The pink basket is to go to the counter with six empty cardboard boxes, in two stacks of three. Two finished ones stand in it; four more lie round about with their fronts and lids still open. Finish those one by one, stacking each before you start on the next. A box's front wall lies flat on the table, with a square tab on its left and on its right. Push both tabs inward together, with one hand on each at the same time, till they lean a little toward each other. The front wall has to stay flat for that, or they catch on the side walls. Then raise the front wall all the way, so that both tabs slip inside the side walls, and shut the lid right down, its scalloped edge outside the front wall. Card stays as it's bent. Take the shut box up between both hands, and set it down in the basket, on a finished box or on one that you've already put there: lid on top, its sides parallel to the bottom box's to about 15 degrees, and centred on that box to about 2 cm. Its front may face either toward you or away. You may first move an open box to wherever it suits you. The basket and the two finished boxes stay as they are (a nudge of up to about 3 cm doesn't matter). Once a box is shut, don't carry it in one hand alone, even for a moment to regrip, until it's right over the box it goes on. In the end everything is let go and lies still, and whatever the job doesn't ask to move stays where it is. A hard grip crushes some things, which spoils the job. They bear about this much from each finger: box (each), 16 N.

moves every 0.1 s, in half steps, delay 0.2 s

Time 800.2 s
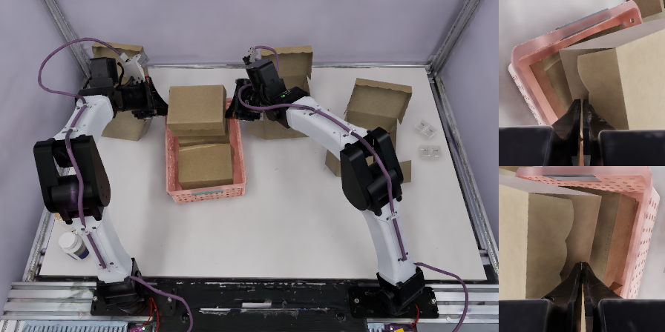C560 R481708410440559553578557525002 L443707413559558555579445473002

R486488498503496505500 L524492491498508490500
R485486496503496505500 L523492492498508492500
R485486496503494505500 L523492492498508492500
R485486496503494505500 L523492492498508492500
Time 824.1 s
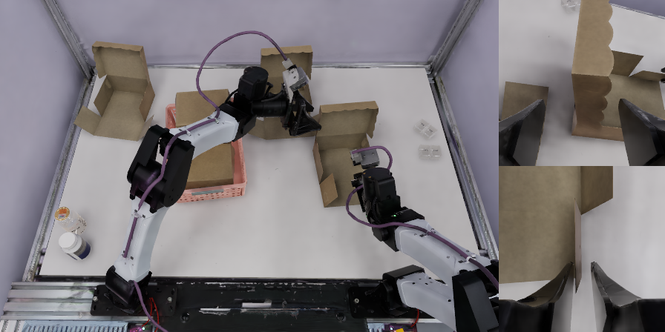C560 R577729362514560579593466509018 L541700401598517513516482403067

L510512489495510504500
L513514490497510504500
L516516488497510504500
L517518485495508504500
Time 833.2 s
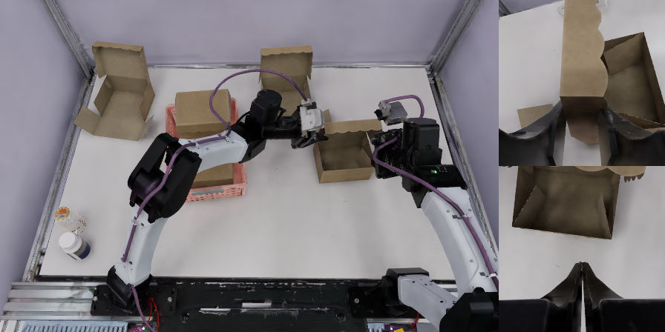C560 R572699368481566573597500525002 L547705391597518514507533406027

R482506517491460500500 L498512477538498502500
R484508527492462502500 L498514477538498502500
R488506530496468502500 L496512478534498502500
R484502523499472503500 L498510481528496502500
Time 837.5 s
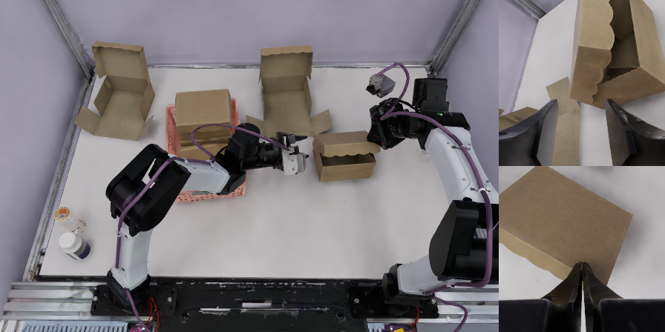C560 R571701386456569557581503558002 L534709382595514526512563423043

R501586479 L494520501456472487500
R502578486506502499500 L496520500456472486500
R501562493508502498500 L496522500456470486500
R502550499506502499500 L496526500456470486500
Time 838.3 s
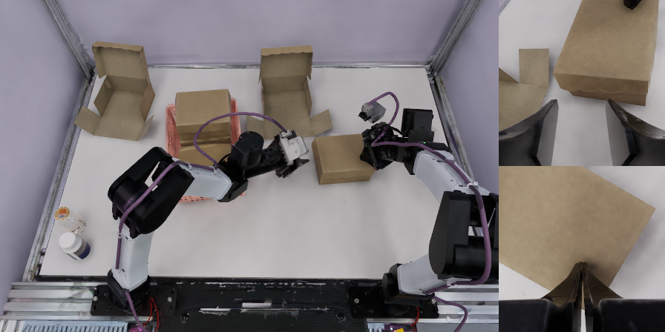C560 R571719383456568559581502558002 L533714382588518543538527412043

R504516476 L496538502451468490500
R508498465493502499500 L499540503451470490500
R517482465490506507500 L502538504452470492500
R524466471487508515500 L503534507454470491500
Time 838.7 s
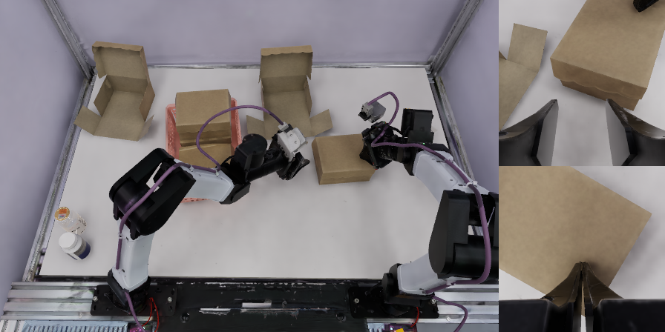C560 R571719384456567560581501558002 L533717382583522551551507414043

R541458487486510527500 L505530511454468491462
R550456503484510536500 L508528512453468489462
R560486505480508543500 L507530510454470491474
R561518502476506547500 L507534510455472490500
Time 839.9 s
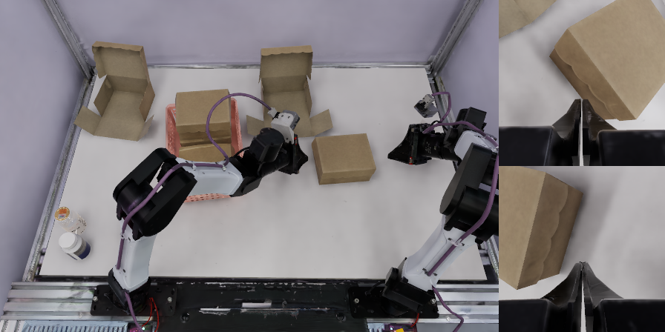C560 R592728388439557555579548538002 L534721384567542561574454450001

R445544506490508536500 L505548506469482499500
R450538502488506530500 L504546505474484501500
R460520499491502524500 L506552508477486502500
R472508493494502516500 L509558509479488503500
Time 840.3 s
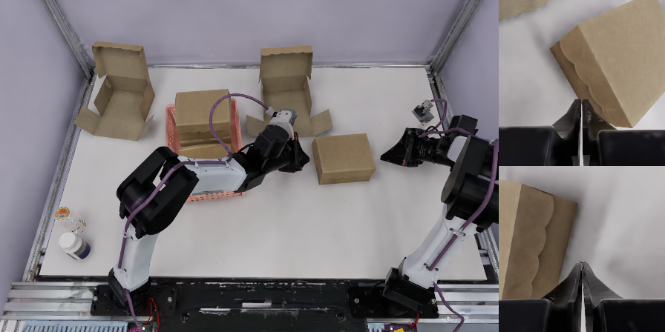C560 R589733391436552557575557533002 L535723384564547560575447461001

R477502489497500512500 L512558512482490504500
R477504484496500511500 L510558511484492503500
R477506480494498512500 L510552511486492504500
R476508478494498510500 L510548511488492503500
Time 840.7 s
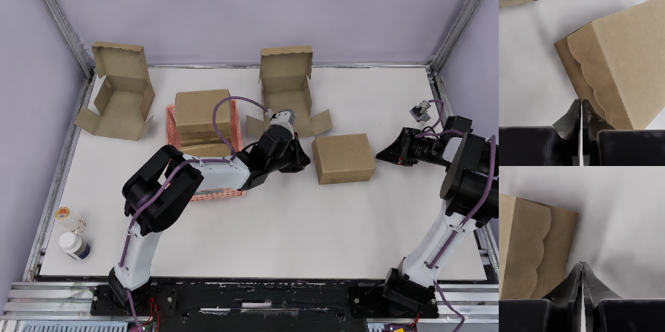C560 R588734393435550558574560531002 L536726385562551559576443469001

R480506481495498509500 L510546511488492503500
R486502489498498505500 L510546511488492503500
R493498494 L506542508491494504500
R498494501 L503538507494496505500
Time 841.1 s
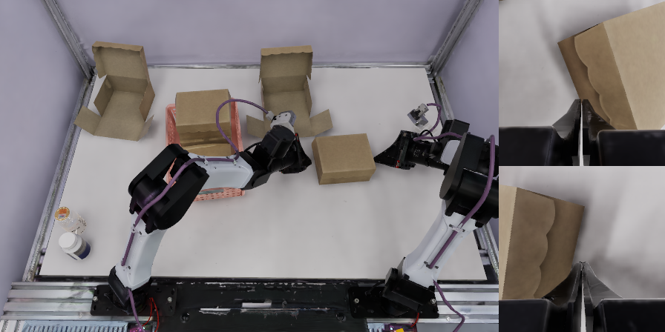C560 R585735390433548556571564530002 L537729385561553559577441474001

R501496502 L503534505495498504500
L503532505496498506500
L501532506496498506500
L501532506496498506500
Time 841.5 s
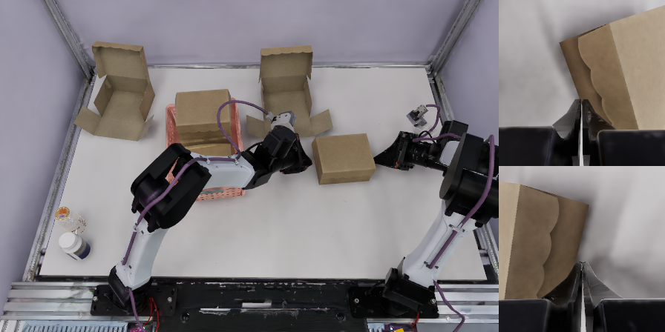C560 R585735390432548556570565530002 L538730386561554559577440476001

L500530504496498506500
L498520501
L498508501
L501496502
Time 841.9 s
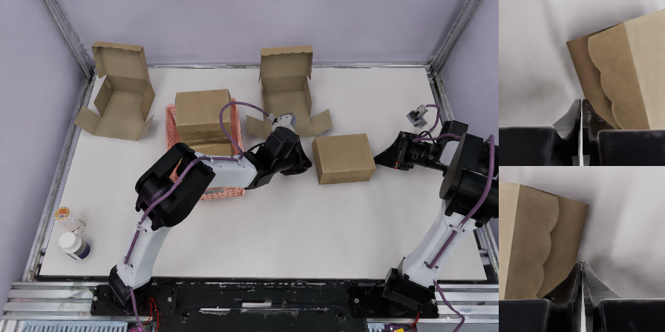C560 R585735390432548556570565530002 L538734386559556558578442477001

L504494503
L503494501
hold
hold
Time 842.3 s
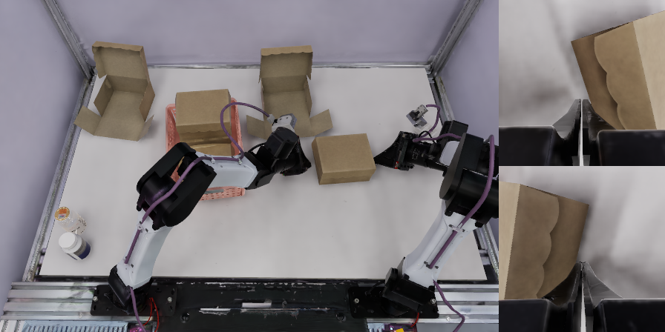C560 R585735390432548556570565530002 L538735387558557558579442478001

hold
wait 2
R488500497 L513496498
R476498496497498499500 L524496500
R463496496 L537492503
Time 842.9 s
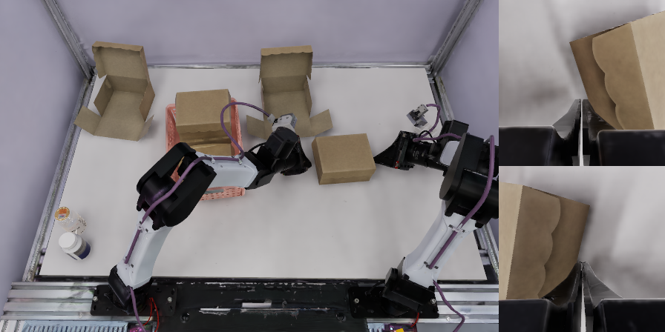C560 R585735390432547556570564531002 L538734387558557558579442478001

R460492499 L542494504
R467496500 L532502502
R468496498 L530502499497500499505
R467498496495500504500 L530500493498502496505
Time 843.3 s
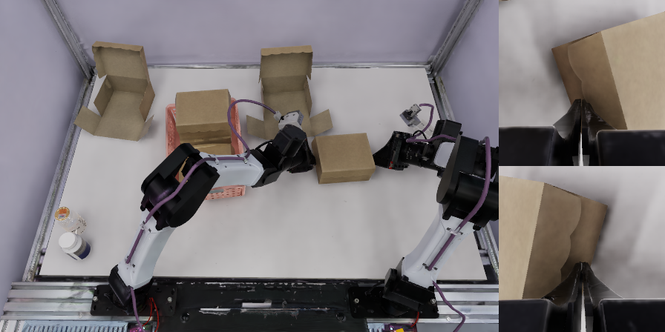C560 R580734389432548556571563532002 L542732388557556560579443478001

R468500493493498508500 L530498488499504494505
R469500490492496511500 L531498485498506492500
R469500490492494511500 L531496485498506492500
R468488489492494511500 L528476485498508492500
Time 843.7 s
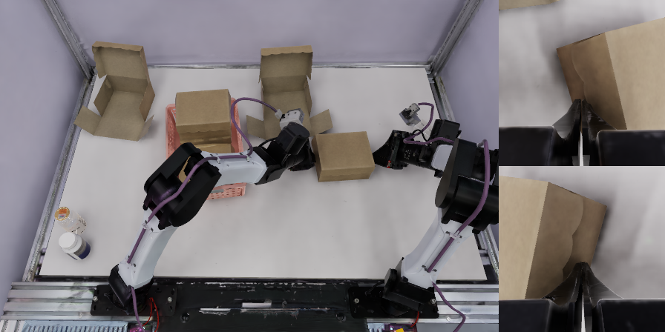C560 R580734390436550559574559531001 L542733389554558561581445481001

R466474489492494511500 L528456485498508492500
R461446488492494511500 L521430483500508491500
R456422486493494512500 L516402482501510488500
R440398484493494512500 L499368479502510486500
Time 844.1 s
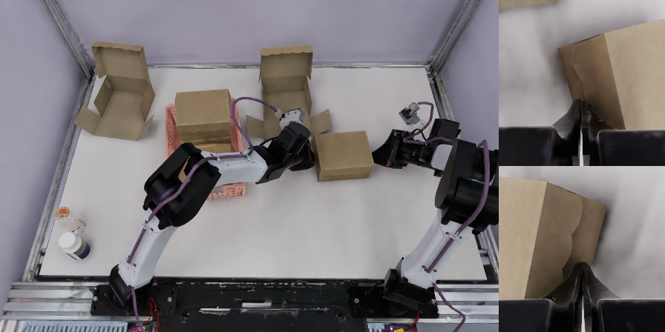C560 R580732390436550559575559531001 L541733389552560561583447482001

R428384488492496511500 L487334482505512482500
R443414492492498511500 L499340489509512478500
R435418493489498510500 L490340489510514475500
R429426494486500509500 L483354484507516477500
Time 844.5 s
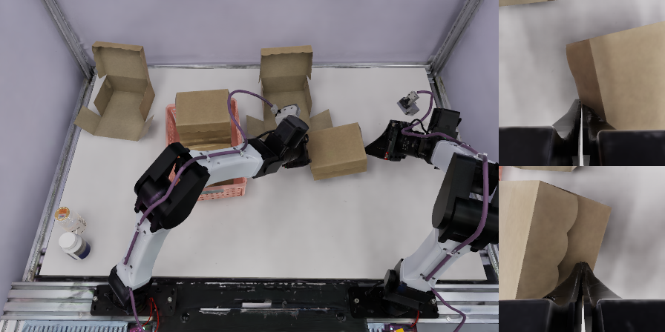C560 R573718389435548559573559533001 L536725388548565560586450485001

R409422494484500508500 L464352484507518477500
R395408499488500508500 L452340487508518474500
R389406504488500508500 L447344490510520473500
R386416507486502509500 L446358488508522474500
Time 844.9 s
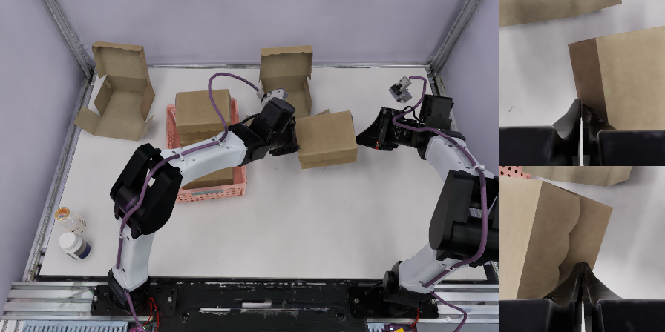C560 R563706389435548558573559533001 L526712390545565561586451487001

R395432512486502507500 L454386482506526475500
R404444517487504506500 L465406477503528479500
R419448521492504506500 L480422472501532479500
R421450529495506504500 L479434470500532480500
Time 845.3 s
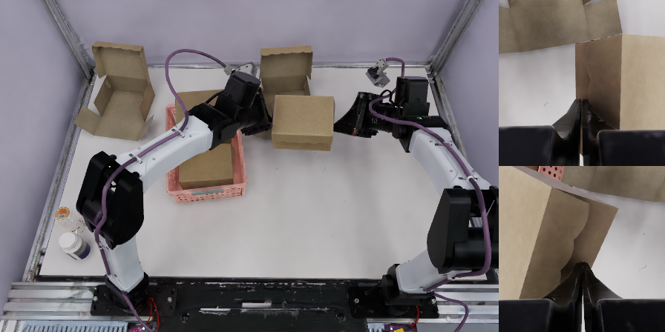C560 R547694390433549556572561533001 L509695395544562565586450489001

R417452535498506505500 L475438474500532480500
R417454539500504504500 L474438477500532482500
R413456546503504505500 L468438480503530483500
R412456548504504505500 L467438482503530483500
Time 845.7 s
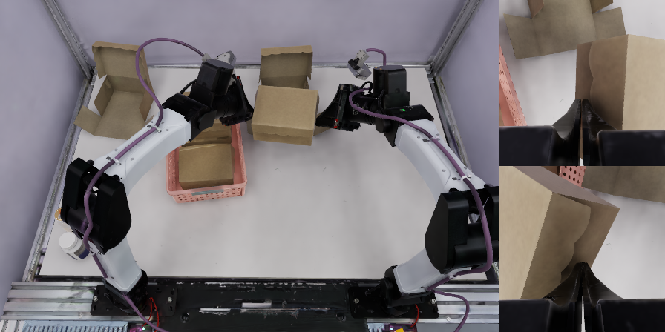C560 R536689390434551555573562530001 L498690397546561564585448489001

R415458549504506505500 L468438484505530482500
R412460553507506506500 L465440488505530482500
R413464554507506506500 L462444489506530484500
R415468554509506505500 L466446489506530484500
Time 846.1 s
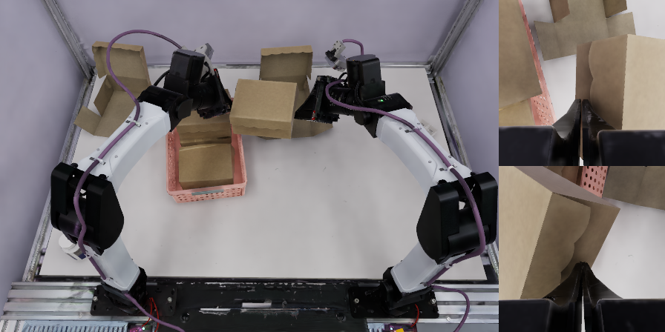C560 R523686393434552553573562529001 L485687400547562563584447489001

R414472556508508503500 L463452491506530484500
R415478558508508503500 L461458492506530484500
R417482559508510503500 L465466492506530484500
R417492559508510503500 L464478495504530485500
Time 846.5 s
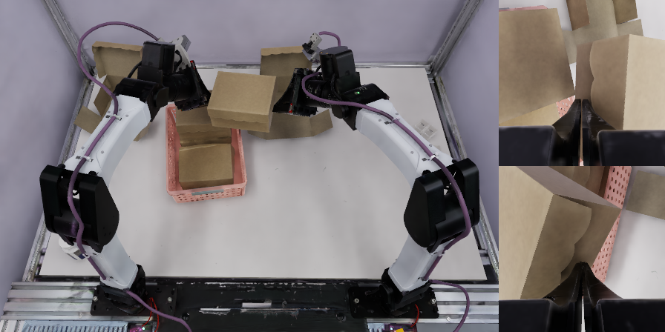C560 R510683397433552553572563529001 L473684404548561563584447488001

R417496559507512501500 L463490496502532486500
R420494560510512502500 L465500497500530487500
R424494558511512504500 L467510496498530486500
R434496553511512504500 L476512491496528486500
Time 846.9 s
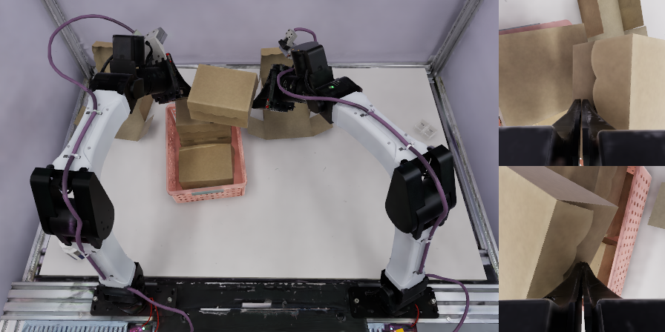C560 R498685401433553552572563528001 L460681408550559564583446485001

R445494552511512504500 L486508489498528487500
R453490551512512503500 L492504488498526487500
R462486547512510503500 L502502486500526487500
R468486544513510505500 L508502485498524487500
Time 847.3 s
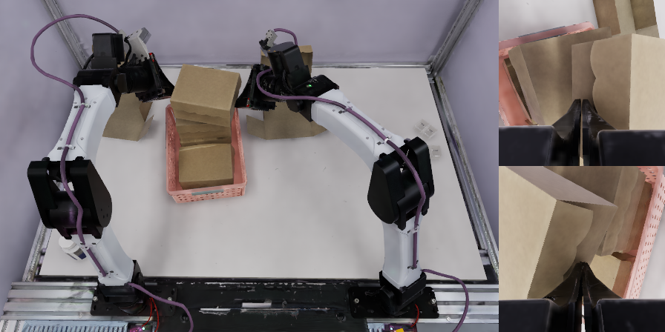C560 R488687403434554552573563527001 L450684410551559562583446484001

R471484542513510505500 L512502483498522486500
R473486541513510505500 L512502483498522486500
R474484543513510505500 L512502483498520486500
R474482543513508505500 L510500484498520486500
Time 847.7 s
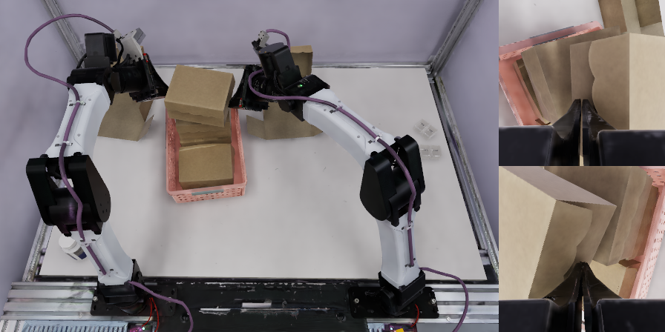C560 R484689404435555553574562526001 L447686411553559561582446481001

R474482543513508505500 L512502483498518486500
R479482541513508505500 L515500484498518486500
R484482536513508505500 L520498482498518486500
R488482535513508505500 L525498482498518486500
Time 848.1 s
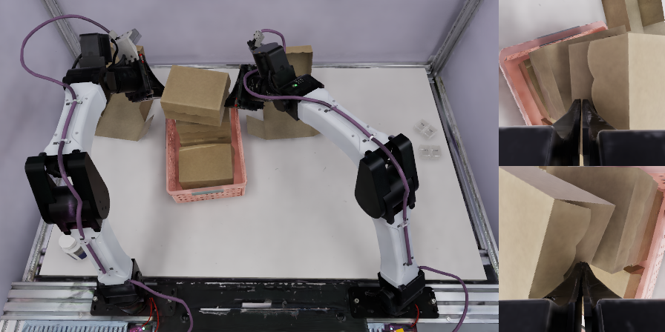C560 R482690405435554553574562526001 L444686412553559561582446481001

R488480535513508505500 L526496481496518486500
R488480535512508506500 L526496481497518488500
R488480535512508506500 L526496481496518486500
R489482532512506506500 L526496481498516486500
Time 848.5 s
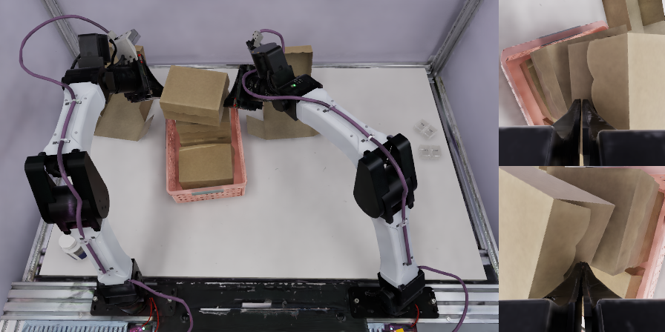C560 R481690406436554554574562526001 L444687412554559560582446480001

R491482522510504506500 L529496482498514486500
R491480513508502507500 L530492484498514487500
R490478507508500507500 L528494485498512487500
R488480503506498508500 L524496486498510490500
